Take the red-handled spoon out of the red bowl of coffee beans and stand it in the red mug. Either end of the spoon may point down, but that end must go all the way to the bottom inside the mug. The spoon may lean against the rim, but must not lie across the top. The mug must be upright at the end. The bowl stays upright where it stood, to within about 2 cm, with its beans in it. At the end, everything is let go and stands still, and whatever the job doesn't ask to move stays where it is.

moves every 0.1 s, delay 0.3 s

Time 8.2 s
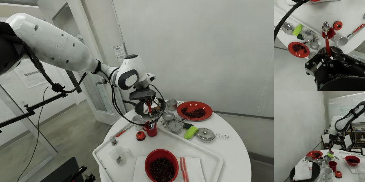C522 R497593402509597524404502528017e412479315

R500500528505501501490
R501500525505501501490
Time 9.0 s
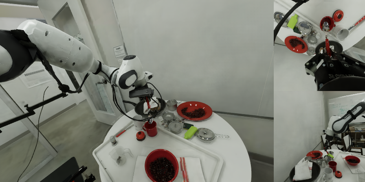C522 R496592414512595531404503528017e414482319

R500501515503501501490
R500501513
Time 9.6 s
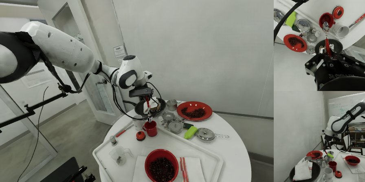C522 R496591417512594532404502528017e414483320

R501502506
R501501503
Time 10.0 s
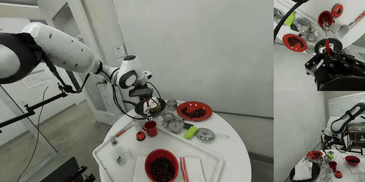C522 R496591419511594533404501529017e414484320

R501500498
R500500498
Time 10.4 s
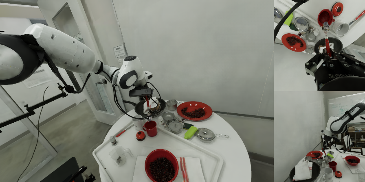C522 R496592420511593534404500530017e415485321

hold
hold
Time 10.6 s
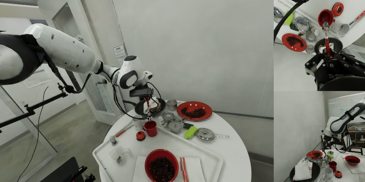C522 R497592420511593534404501529017e415485321

hold
R499508498
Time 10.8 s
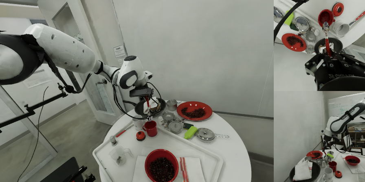C522 R496592420511593534404501529017e415485321

R499516497
R498531494
R497541492
R496539492
R496537491
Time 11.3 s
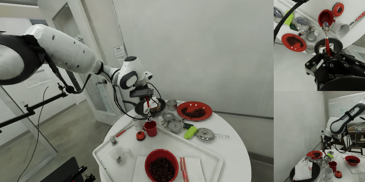C522 R496593420511593534404501529017e415485321

R496531492
R497526492
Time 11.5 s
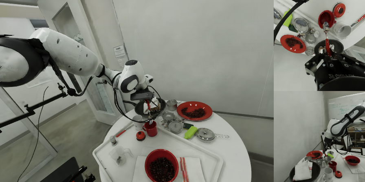C522 R496599419511594534404501529017e417487322

R497519493
R497515494
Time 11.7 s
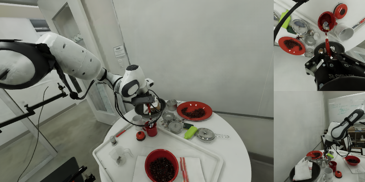C522 R496604418511594534404501529017e418489323

R497513494
R497511494
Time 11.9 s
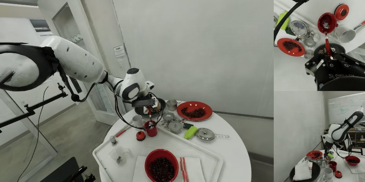C522 R495609417511594533404501529017e419490324

R498511494
R498510494
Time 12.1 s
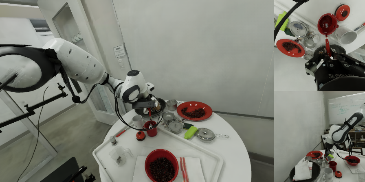C522 R495611416511594533404501529017e420491324

R498510494
R498510494
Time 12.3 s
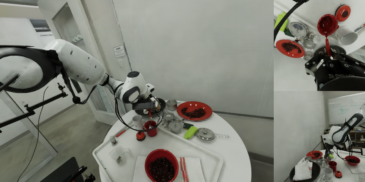C522 R495613416511594533404501529017e420492324

R497508495
R498505496
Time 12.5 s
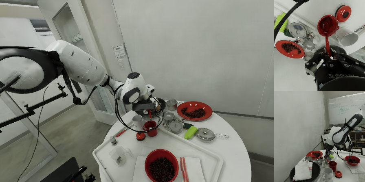C522 R495614415511594533404501529017e420492324

R498503497
R498501497
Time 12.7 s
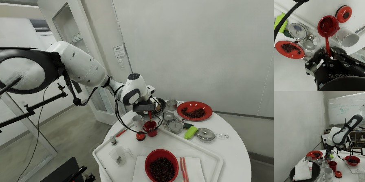C522 R495616415511594533404501529017e421493324

R498500498
R498500498
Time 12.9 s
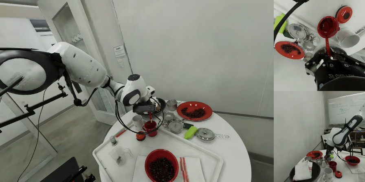C522 R495616415511594533404501529017e421493324

R498500498
R497500499
R497499500
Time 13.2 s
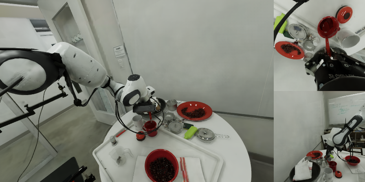C522 R495616415511594533404501529017e421493324

R497499501
R498498501
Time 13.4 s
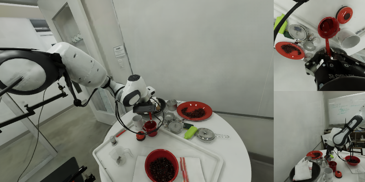C522 R495617414511594533404501529017e421493324

hold
hold
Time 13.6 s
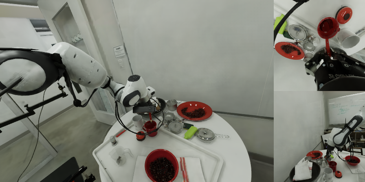C522 R495617414511593534404501529017e421493324

hold
hold
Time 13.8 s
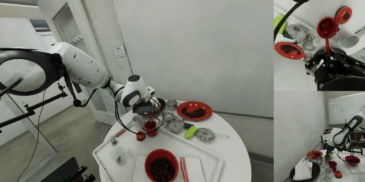C522 R494617414511593534404501529017e421493323

hold
hold
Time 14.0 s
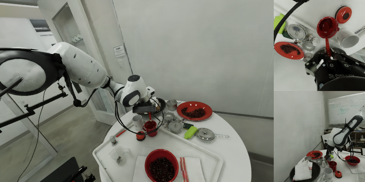C522 R494617414511593534404501529017e421493323

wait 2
R500499499500499500540
R500499499499499500540
R500499499499500501540
R499500499499500501540
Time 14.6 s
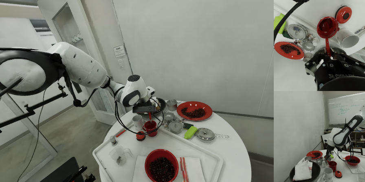C522 R494617414511593534404501529017e421493323

R499491499499500501540
R499482499499500501539
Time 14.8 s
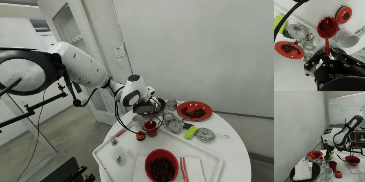C522 R495616414511593534404501529031e421493323

R499465499499500501530
R498452498499500501521
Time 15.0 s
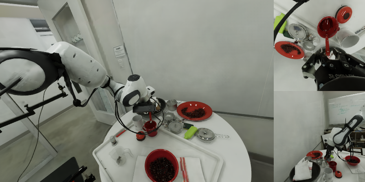C522 R495616414511593534404501529049e421493323

R497450497499500502512
R495454497
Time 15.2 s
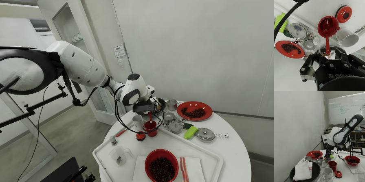C522 R495614415512593534404501528067e421492323

R494471496
R494487497499502502500
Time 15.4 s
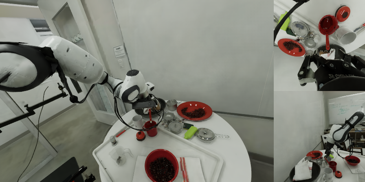C522 R496607415512593535404502528082e419489322

R494499498500502503500
R495504499500502503500
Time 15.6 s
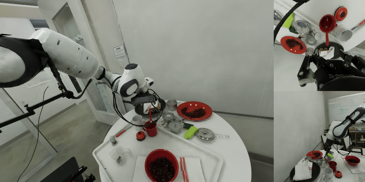C522 R496600415512593534404502527083e416485320

R496504500500502503500
R497502501500502502500
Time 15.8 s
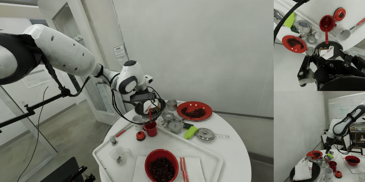C522 R496597414512593534404503526083e415484319

R498501502500502502500
R499500502
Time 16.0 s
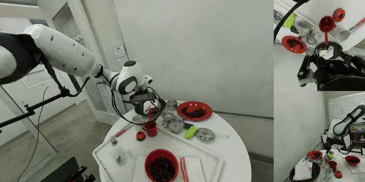C522 R495597414511593534404502527083e415484319

R499500501
R501500501
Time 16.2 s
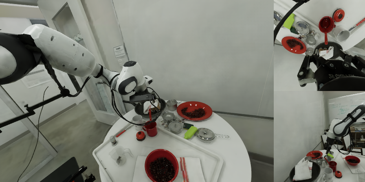C522 R495598414511593534404502527083e415484319

hold
hold
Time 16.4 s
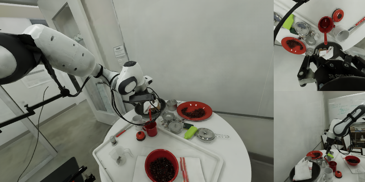C522 R494598414511594534404501528083e415483319

R501499501
R501499501
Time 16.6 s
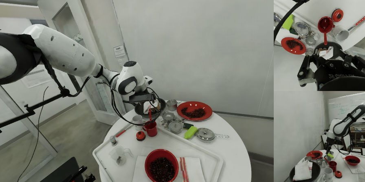C522 R494598414510594534404500528083e415483319

R501500501
R501500501
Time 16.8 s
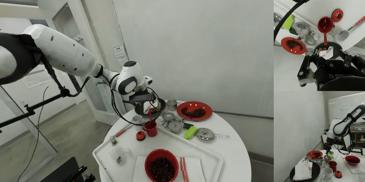C522 R494598414510594534404500528083e415483319

hold
hold
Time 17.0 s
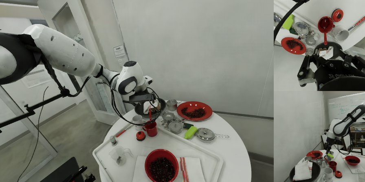C522 R494598414510594534404500528083e415483319

hold
hold
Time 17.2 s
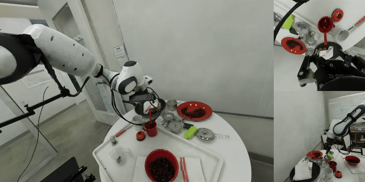C522 R494598414510594534404500528083e415483319

hold
hold
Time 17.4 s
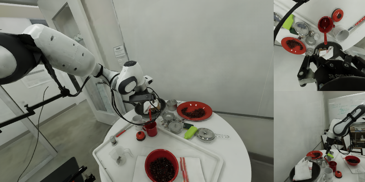C522 R494597414510594534404500528083e415483319

hold
hold
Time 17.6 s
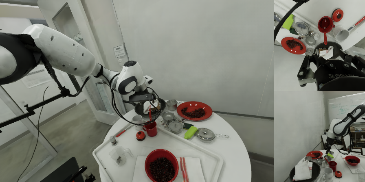C522 R494597414510594534404500528083e415483319

done
